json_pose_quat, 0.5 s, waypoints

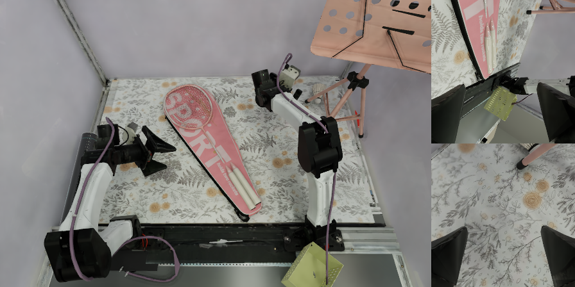R 520 -244 131, 62 -62 -48, -70 -71 1, 86. L 228 185 187, 45 -71 -54, 31 -44 84, 86. Camera -175 -1 955, 51 3 -86, 1 -100 -3
{"right": {"position": [0.520, -0.244, 0.131], "rotation": [0.198, 0.796, -0.323, 0.472], "gripper": 0.086}, "left": {"position": [0.228, 0.185, 0.187], "rotation": [0.463, 0.839, 0.255, 0.128], "gripper": 0.086}}

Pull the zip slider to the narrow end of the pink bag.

{"right": {"position": [0.520, -0.245, 0.131], "rotation": [0.197, 0.796, -0.323, 0.472], "gripper": 0.087}}
